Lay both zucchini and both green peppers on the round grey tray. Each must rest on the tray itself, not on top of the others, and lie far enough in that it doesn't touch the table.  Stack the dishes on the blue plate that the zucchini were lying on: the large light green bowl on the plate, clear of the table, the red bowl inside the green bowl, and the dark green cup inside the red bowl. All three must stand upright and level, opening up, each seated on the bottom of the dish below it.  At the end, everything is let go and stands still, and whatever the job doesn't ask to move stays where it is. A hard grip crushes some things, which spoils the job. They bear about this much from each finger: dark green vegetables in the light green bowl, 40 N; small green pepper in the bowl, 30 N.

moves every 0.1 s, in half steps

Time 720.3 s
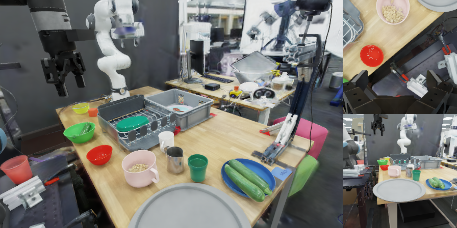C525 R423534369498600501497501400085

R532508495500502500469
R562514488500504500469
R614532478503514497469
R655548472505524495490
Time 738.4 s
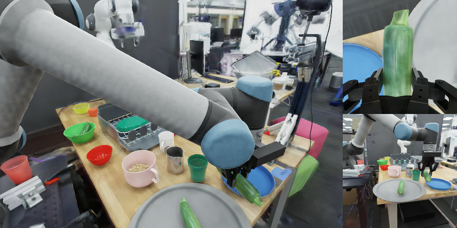C525 R538603340498600502408499460039

R357568393502506499490
R389582422
R420588448
R454576468
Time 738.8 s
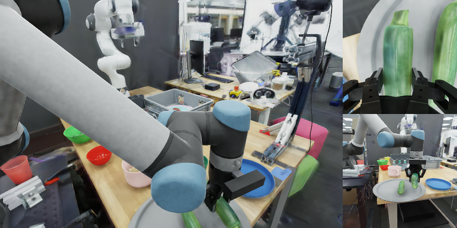C525 R523614330497600502408499462039

R478562482
R492542492
R499526496
R501512496
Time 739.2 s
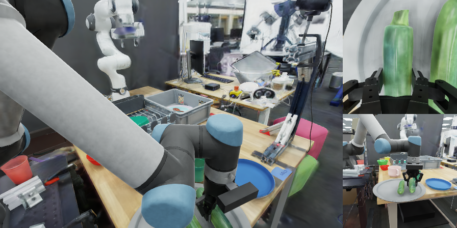C525 R521620329498600502408499462039

R503504497
R503500497
R502498499
R502496499
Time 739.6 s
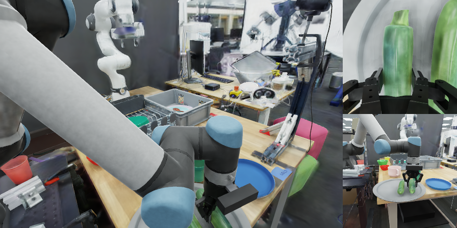C525 R521621328498600503408499462039

hold
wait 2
R502498500500502500516
R502498500500502500516
R502498500500502500516
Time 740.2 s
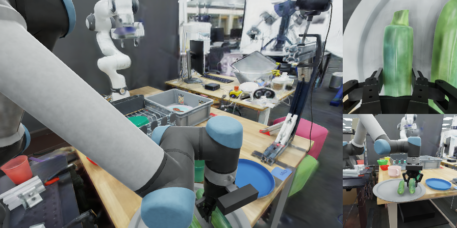C525 R521621328498600503407499462041

R502498500500500500516
R502498500500500500512
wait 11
R500474500
R500450498
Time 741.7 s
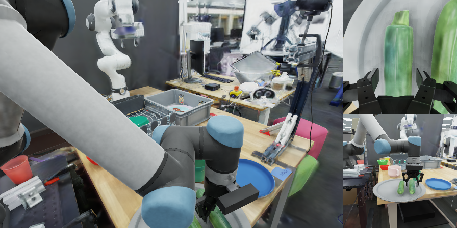C525 R521620328498600503407499462055

R487408513500502500500
R471376526500504500500
R437364557501512504473
R401366585501520506473
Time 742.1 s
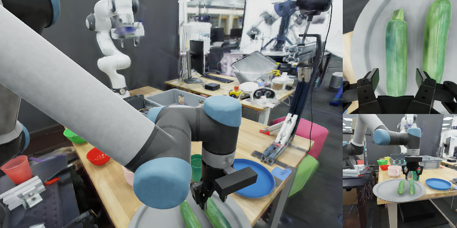C525 R518607331498600503407499464054

R369384608502530511473
R347400623503538515490
R330420632502544517488
R323434636502546517500
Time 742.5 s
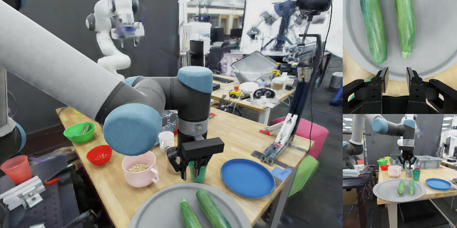C525 R502594345494600504403495478028

R316446639502548519500
R312456640502548519500
R308464639502548519500
R306468638502550519500
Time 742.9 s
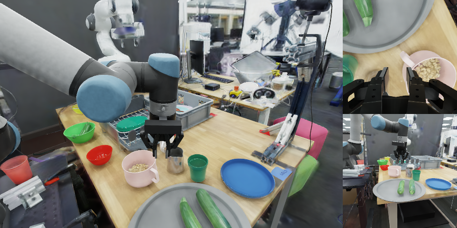C525 R480588362488599507401488497028

R305474636502550519500
R305478636502550519500
R303482633504550519500
R303484633504548519500
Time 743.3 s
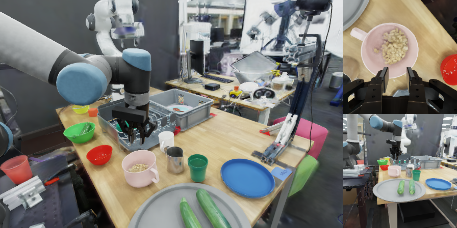C525 R458584379482598511404480518028

R303488633504548519500
R303490633502548519500
R303492633502548519500
R303496633502550519500
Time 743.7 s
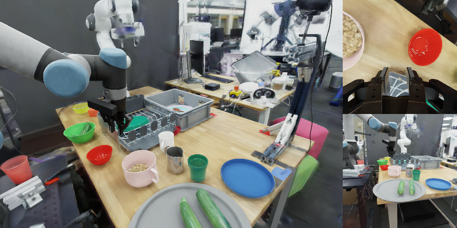C525 R438583393478596516410474534028

R304498632502550519500
R304502632502550519500
R304508632502548519500
R304514632502546517500
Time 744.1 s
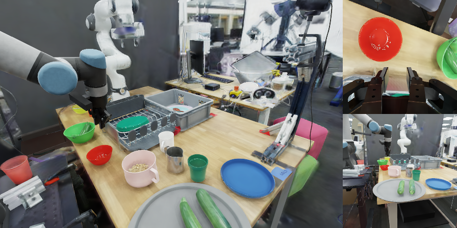C525 R412583412475594523422467553028

R308530631503540515500
R314544630501534515500
R346560609502526511500
R378572588500518508500
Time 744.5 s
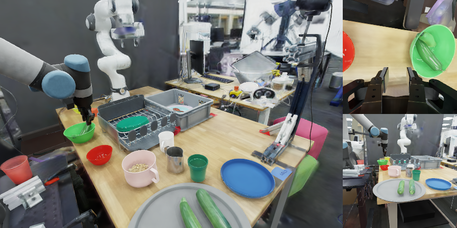C525 R391586427474593527433462564028

R417560556501510506500
R449546533499506504500
R470530515
R484518506
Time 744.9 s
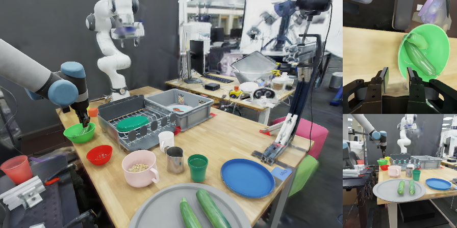C525 R384592433473592529436461566028

R490512500
R494510499
R497508497
R497506497
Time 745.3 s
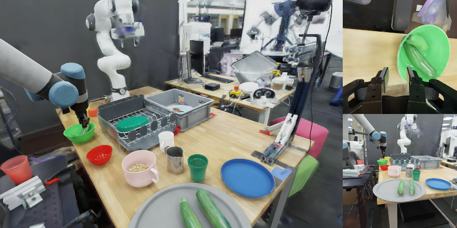C525 R383593433473592528436461566028

hold
hold
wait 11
R498518510
R493538519
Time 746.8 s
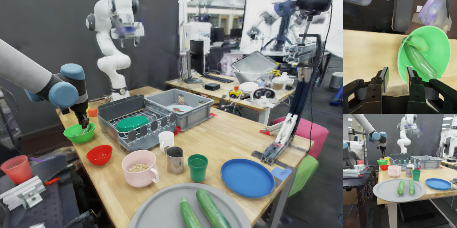C525 R382594433473592528436461566028

R488564526
R480584530
R478584530
R477580525
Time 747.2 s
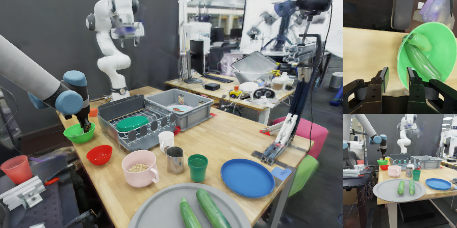C525 R381602436473592528436461566028

R478570522
R480560516
R480554514
R483550512
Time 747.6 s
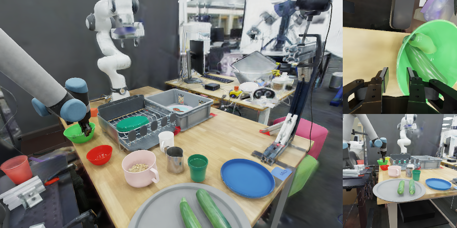C525 R379609439473592528436461566028

R487538509
R490526506
R493516504500500500472
R495510503500500500472
